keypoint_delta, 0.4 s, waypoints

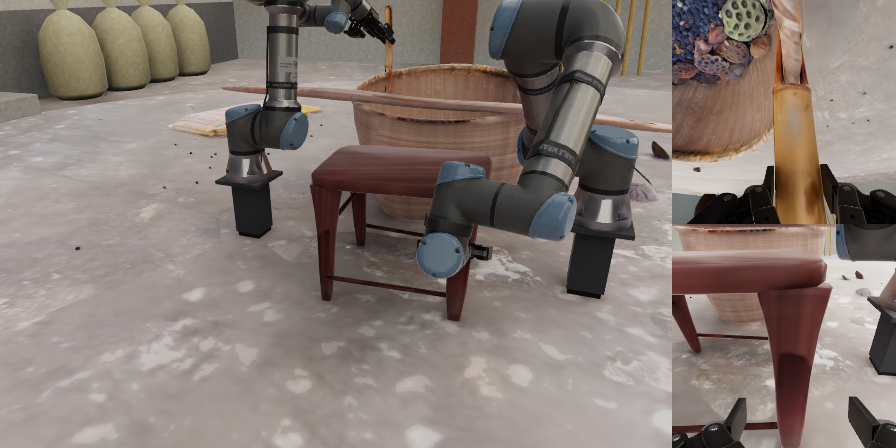R 250 510 1014, 30 39 87, 94 0 -33, 88. L 203 173 2166, 62 65 43, -58 2 81, 45. Camera 748, -1 40 91, 100 3 0

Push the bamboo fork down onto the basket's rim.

R500499500500502500500502500 L500500501475503531521501466
